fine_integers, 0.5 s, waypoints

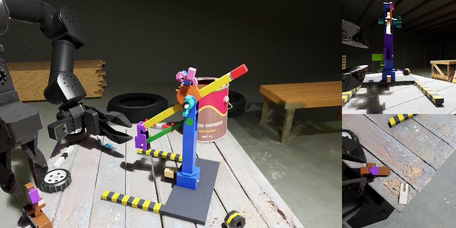R 203 -125 105, 3 3 -100, -78 -62 -4, 29. L 418 82 109, 74 -67 -1, 1 2 -100, 35. Camera 424 -588 467, 16 90 -41, 99 -17 0
20346,-12474,10525,-27923,13543,-288,2940,41768,8214,10891,-7534,17341,-17085,3500

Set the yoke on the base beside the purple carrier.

20439,-12475,8184,-27923,13568,-274,2978,41761,8208,10884,-7531,17337,-17079,3518
